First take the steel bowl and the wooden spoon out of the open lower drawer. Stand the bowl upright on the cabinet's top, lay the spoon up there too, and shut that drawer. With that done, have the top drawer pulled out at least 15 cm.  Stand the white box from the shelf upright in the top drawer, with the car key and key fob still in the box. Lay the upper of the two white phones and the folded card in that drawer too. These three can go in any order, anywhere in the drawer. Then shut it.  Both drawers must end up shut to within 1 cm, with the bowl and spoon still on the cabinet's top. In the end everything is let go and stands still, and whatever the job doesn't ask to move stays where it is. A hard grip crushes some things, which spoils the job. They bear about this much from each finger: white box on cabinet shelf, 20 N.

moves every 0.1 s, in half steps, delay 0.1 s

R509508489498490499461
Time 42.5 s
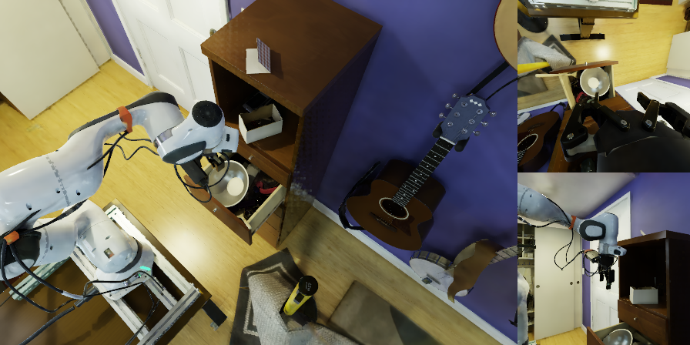C563 R459740386485596524435472570085e373659300

R516516480495482496461
R531528464493468492464
R543538452492458491474
R549544444490450490484
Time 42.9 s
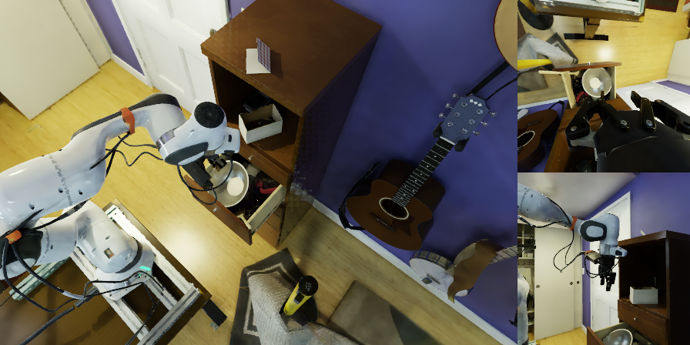C563 R461742383485597521428475565058e374658301

R555544444490448490494
R556544445490446490500
R558542449491444488500
R560542450490444487500
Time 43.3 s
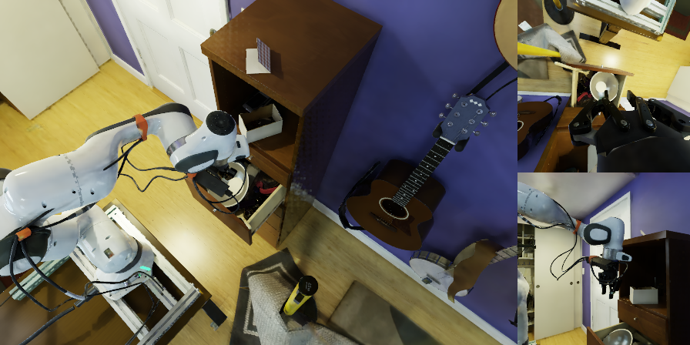C563 R467749374485598512413481546047e378657303

R561540451490444487500
R560540450490444487500
R560542450491444488500
R558544449491446488500
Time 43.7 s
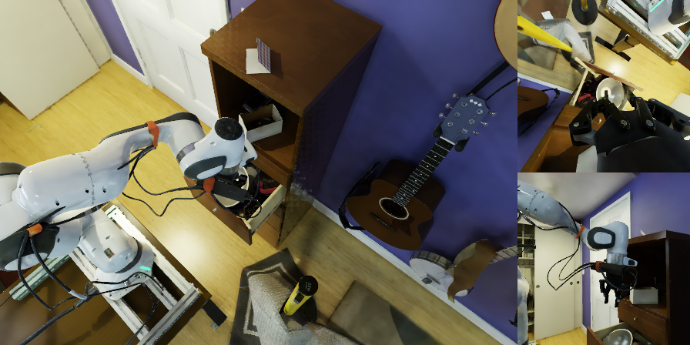C563 R475756366488599503403488522047e382657306

R556548448491446488500
R554556448491444488500
R551560448491446488500
R536546464495460491500
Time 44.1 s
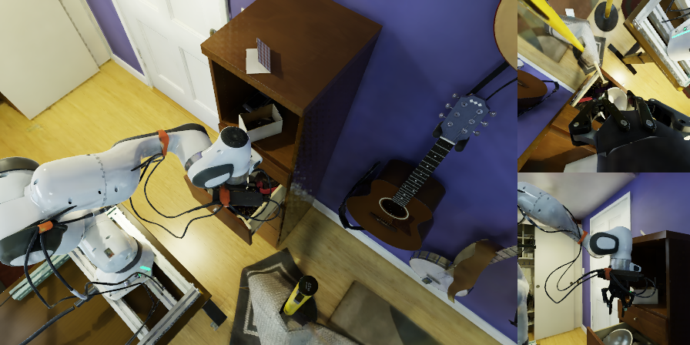C563 R483763358494600495400494496047e385656308

R530542468495464491500
R528538474496468492500
R525536474496470492500
R524534476497474495500
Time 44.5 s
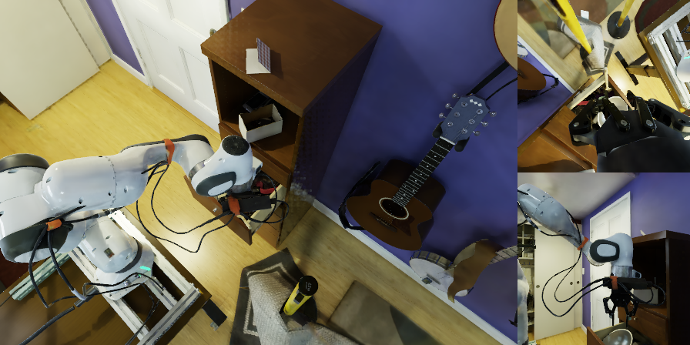C563 R487770353498600491402497479047e388656309

R519526482498480496500
R518522484498482496500
R516518487499486494500
R516516487499486494500
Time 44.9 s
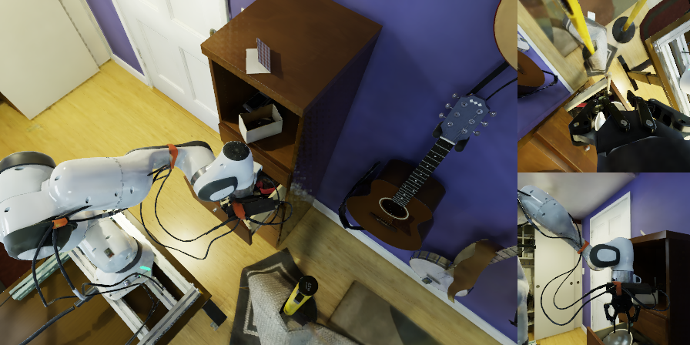C563 R489774350500599490404497471047e390656311

R513516487501488496500
R513516487501488496500
R514516486500488497500
R511512489500490497500
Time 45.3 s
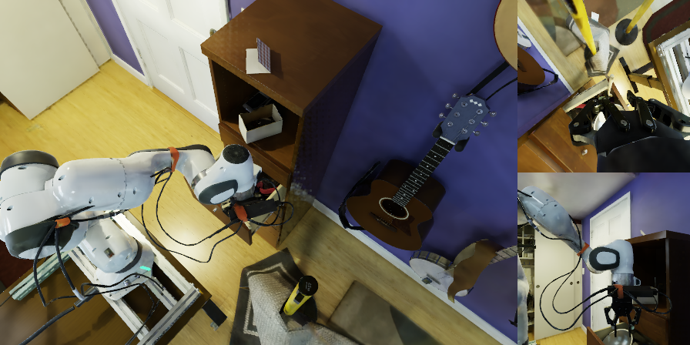C563 R490776349502599489406498467047e391656311

R510508490500492497500
R509504495501494496500
R508502496501494496500
R507500495
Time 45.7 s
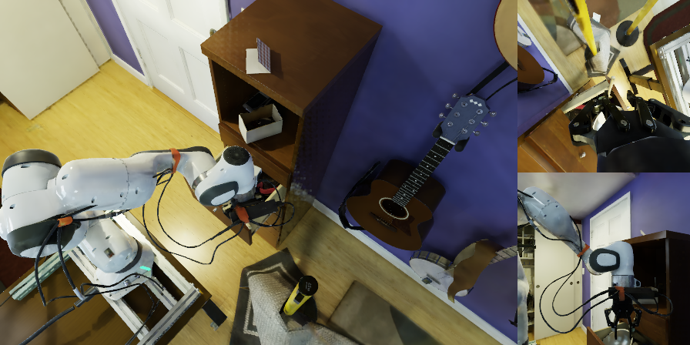C563 R490777348502599489406498465047e391656312

R507500495
R504500495
R502500497
hold
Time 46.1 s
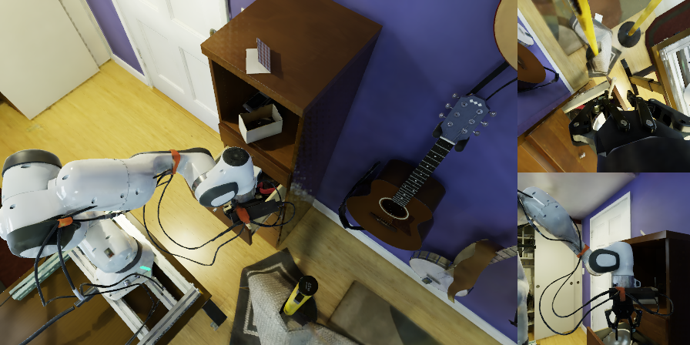C563 R491778348504599489407499463047e391656312

hold
hold
hold
hold
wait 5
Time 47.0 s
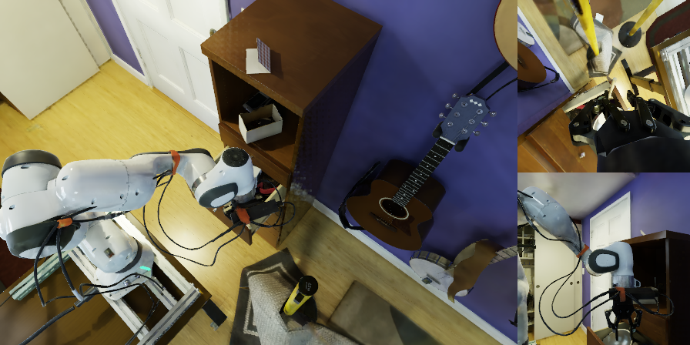C563 R491778348504599489407500462047e391656311

hold
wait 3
R504526495500502500500
R509552492
R511570489
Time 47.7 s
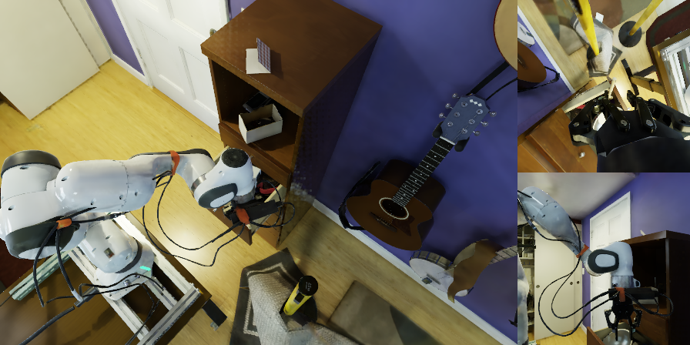C563 R491778347505599490407500463047e392656312

R513582487499504502500
R513580490
R513576493
R511554499
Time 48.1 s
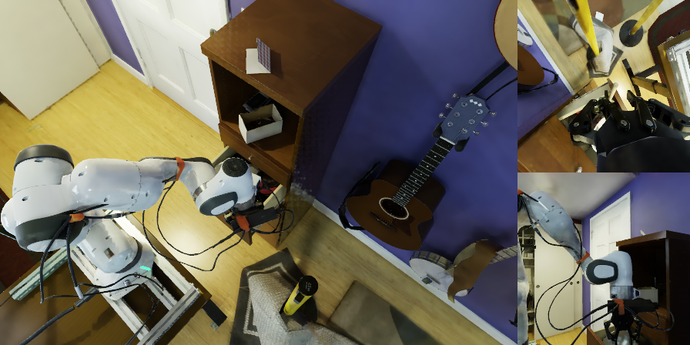C563 R491788345505599490407501463047e396656315

R510534500
R510518503
R510508503
R509506505502502501460
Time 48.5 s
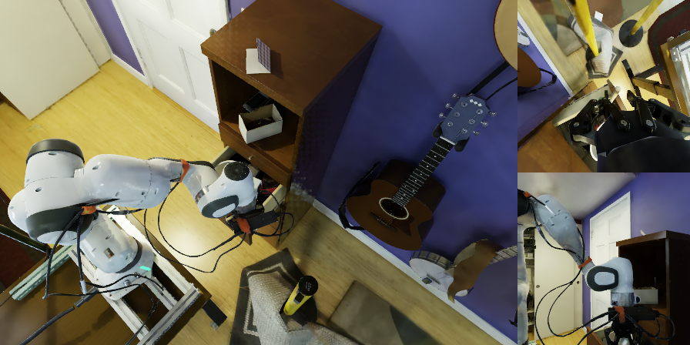C563 R492793345505599489407500463047e399657319

R509506502500502503460
R509504502499500502460
R509502502499500502466
R507500501499500502475
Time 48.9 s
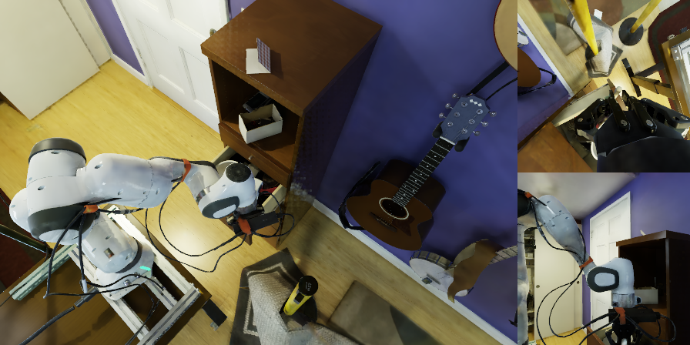C563 R492793345504599490407500464019e400657320

R503500502500500500485
R500500500500500500490
R500498500498500499490
R500498500498500499490
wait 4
R507474491
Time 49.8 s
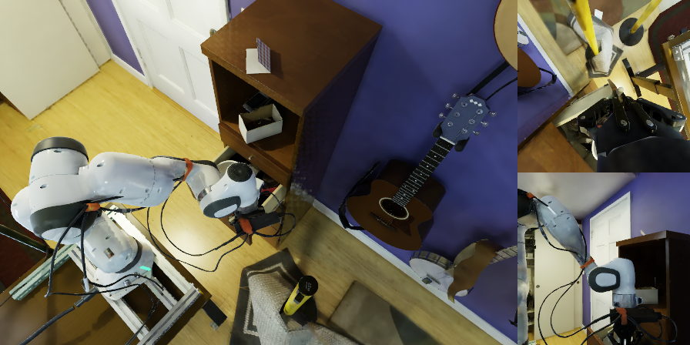C563 R493793345504599490407500464009e401657320

R518448481
R532406466
R541368454
R537340456
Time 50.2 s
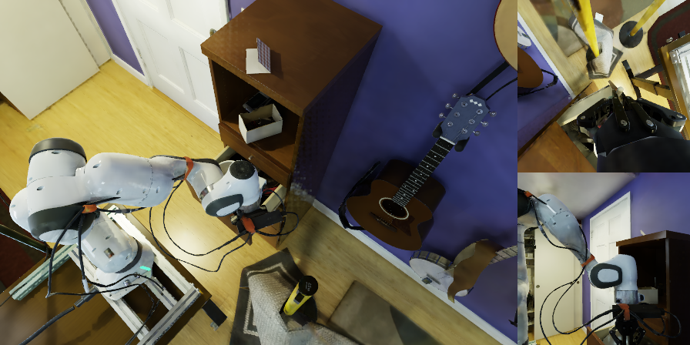C563 R496788344504599488407500464009e399657319

R525328461
R505324474
R492328484
R481330492505498504490
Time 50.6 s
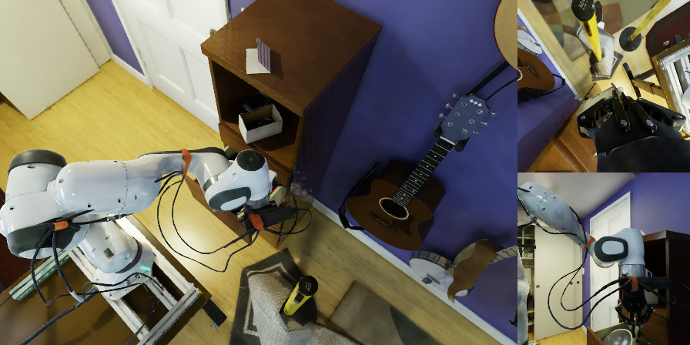C563 R503764339505599489406501466009e392656311

R476332499509498505490
R466336504518502506490
R459338513528506507490
R448340520538510510490
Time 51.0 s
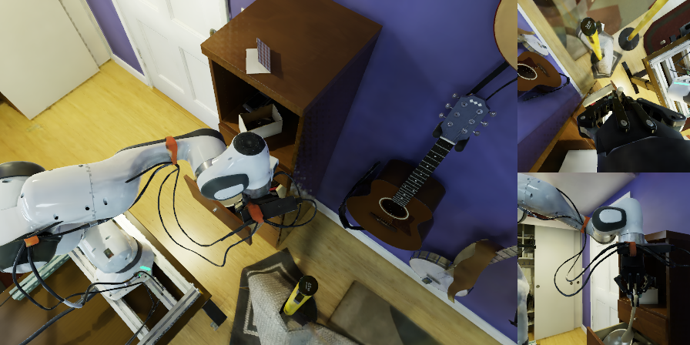C563 R502740338505600493405502468009e385657304

R442340525545510510490
R441338527551512510490
R439340526554514509490
R440340524554514509490
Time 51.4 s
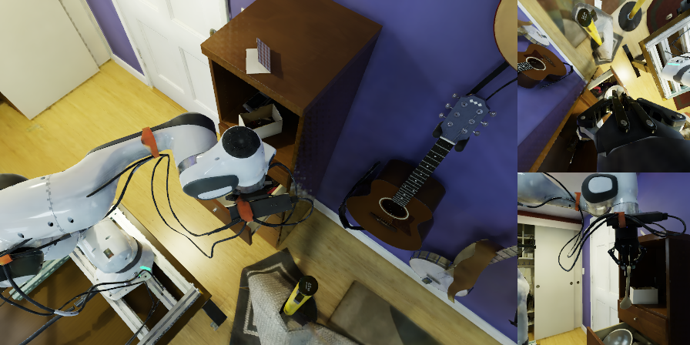C563 R496716341502599513403505476009e379658298

R440340524554516509490
R441340527553516511490
R442340528553518511490
R442340531553516511490
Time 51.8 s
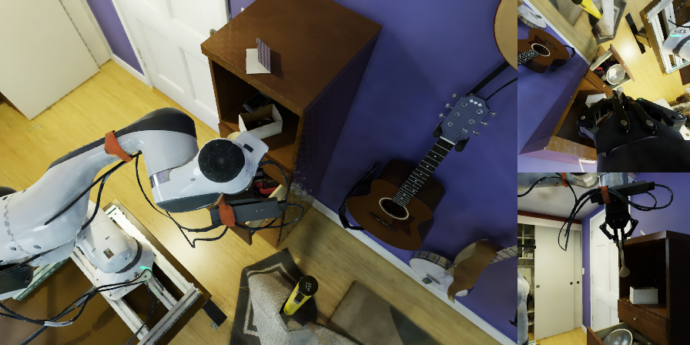C563 R489693344502592539401508486009e375661292

R442338531551516510490
R442338531551516510490
R441338530553516511490
R450340537551518510490
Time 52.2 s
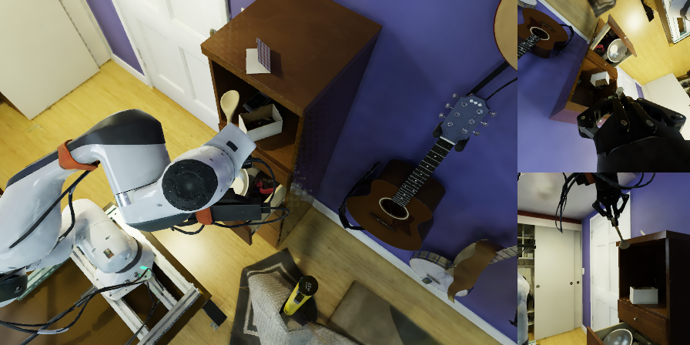C563 R483670347505579561400507499009e371663289

R458344543551520510490
R490368568544528509490
R521390593535538507490
R545434604521538506490
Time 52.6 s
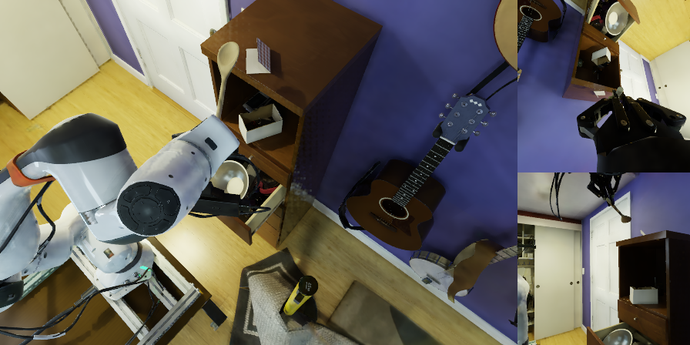C563 R480648352511563577401502513009e369664286

R558472601511534506490
R567502593503532505490
R555512566502524504490
R555520559499524504490
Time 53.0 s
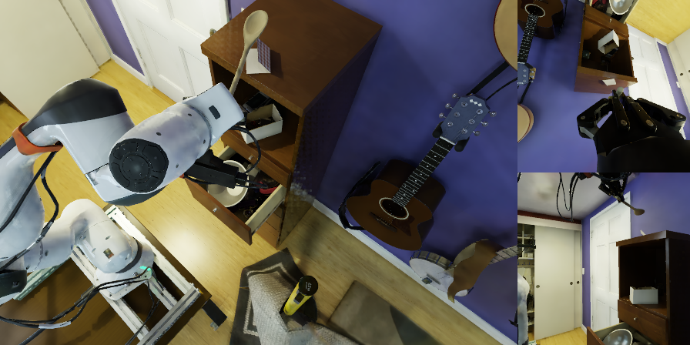C563 R488642366523559577404499529009e370662291

R557522557498524503490
R563526562495526503490
R552524551493522502490
R556528552493524502490
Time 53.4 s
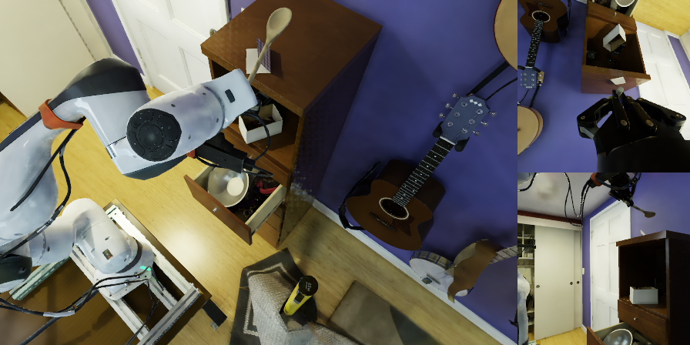C563 R496644375530561574408498539009e373660296

R556524549492524501490
R554522545492522501490
R549520541493520502490
R542514533494518501490
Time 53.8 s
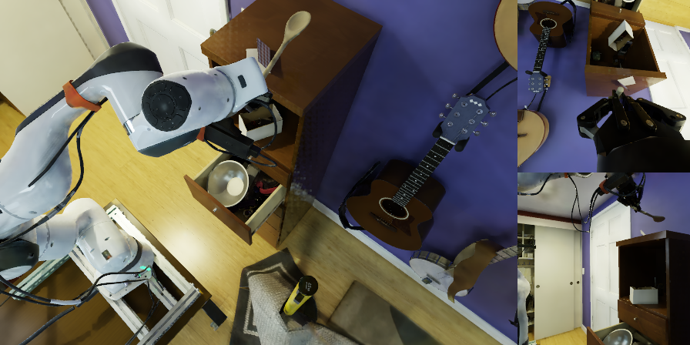C563 R503648382536564568412498548009e376658301

R539508525496516499490
R532504520496514499490
R528502517496512499490
R524502514496510499490
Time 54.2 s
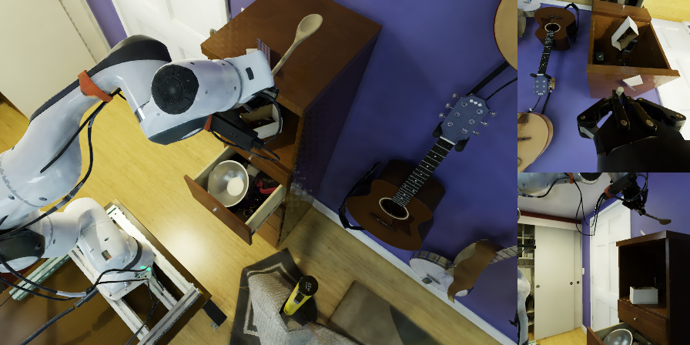C563 R508650386539565565415498553009e378657305

R524500514496508499490
R523502516497508500490
R523502516497510500490
R521502512498508499490
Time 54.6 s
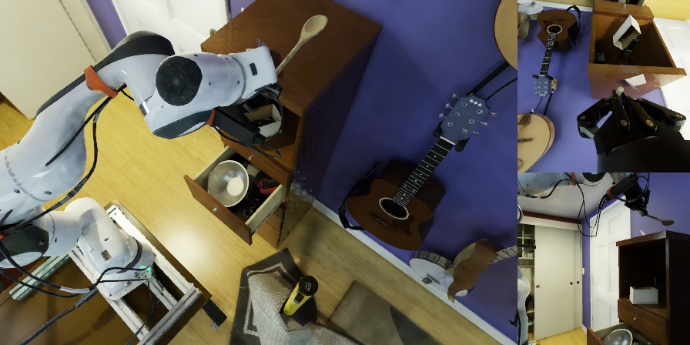C563 R510651388541566563417498556009e380657307

R517500508497506498490
R512498504
R509496502
R509496502
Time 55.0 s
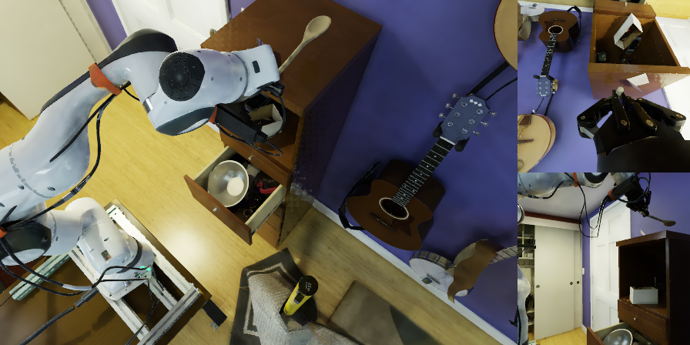C563 R511652389542566562418499557009e381656308

R509496502
R508498503
R506500502
hold
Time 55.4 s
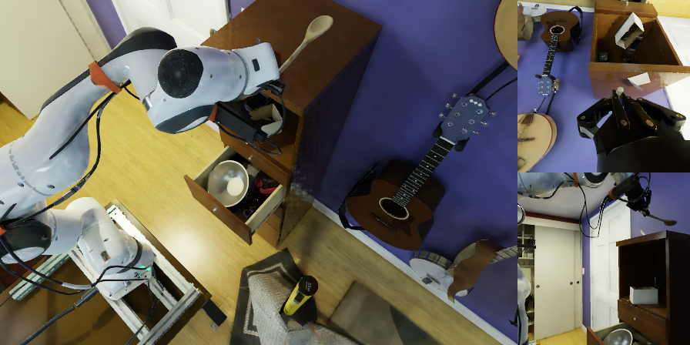C563 R512651390543567561418499558009e381656309

hold
hold
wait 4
R480500525502502501490
R464502548
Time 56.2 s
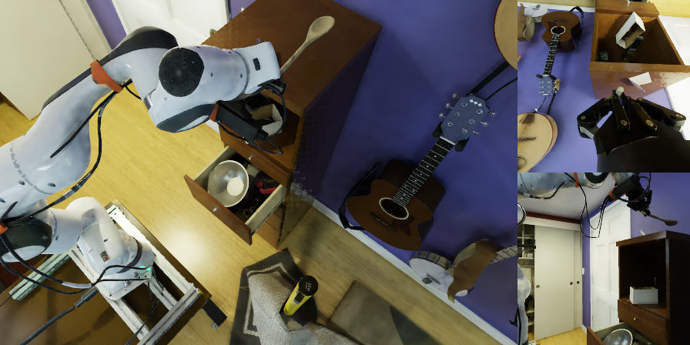C563 R512651390543567561419500558009e381656310

R449502572
R440506580501502498490
R438510579
R448512556503504500490
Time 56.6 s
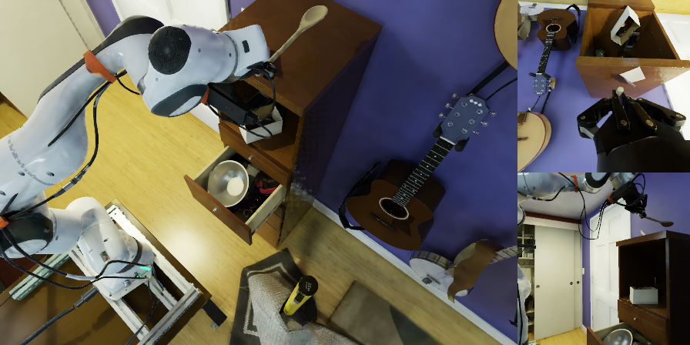C563 R507650401544566560419500559009e380656311

R446514552
R444514552
R438514563503504500490
R445514551
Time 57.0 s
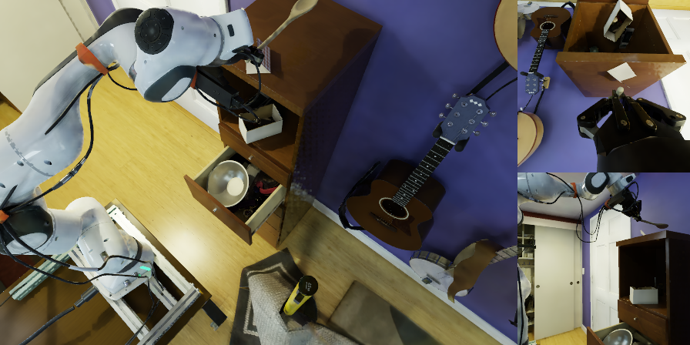C563 R501650411545566560420499561009e378656312

R445514554
R445514554501502498490
R442512561501504498490
R449512549
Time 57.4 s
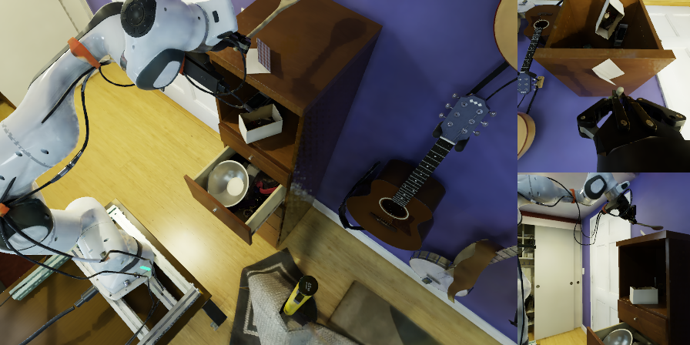C563 R493650421546565560421499562009e377656313

R448514553
R451518556501504498490
R451520566
R460520555
